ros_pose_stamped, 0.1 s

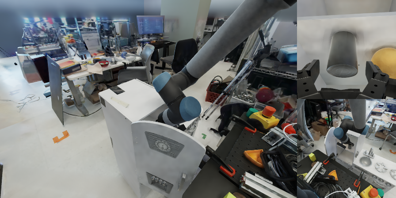R 610 123 304, 60 -6 -80, 10 99 0, 64. Camera 311 462 783, 59 -57 -57, -70 -72 0
pose: {position: {x: 0.6100, y: 0.1229, z: 0.3041}, orientation: {x: 0.049, y: 0.946, z: -0.018, w: 0.320}}
gripper: {position: 0.0641}

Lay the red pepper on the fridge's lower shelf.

pose: {position: {x: 0.5999, y: 0.1244, z: 0.3157}, orientation: {x: 0.050, y: 0.946, z: -0.018, w: 0.320}}
gripper: {position: 0.0644}
